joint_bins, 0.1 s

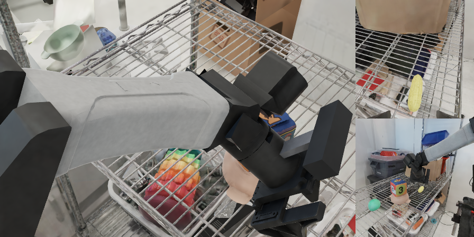R joints -6 144 114 -28 46 50, 550 -156 90, 28 -76 -59, -94 -35 0, 74. Camera 235 -228 605, 47 47 -75, 71 -71 0

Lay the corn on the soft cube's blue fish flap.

128 128 128 128 128 128 255
